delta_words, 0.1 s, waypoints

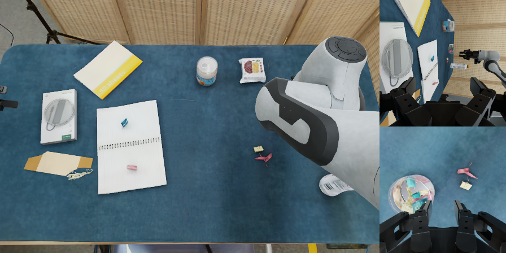R 267 695 291, 0 100 0, -84 0 -54, 36. L -525 667 357, 97 26 0, 26 -97 0, 85. Camera 824, -1 93 37, 100 1 0

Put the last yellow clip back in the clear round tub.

R left 36 down 16 near 34 cw 15 open 8 L up 1 tipaway 0 close 1
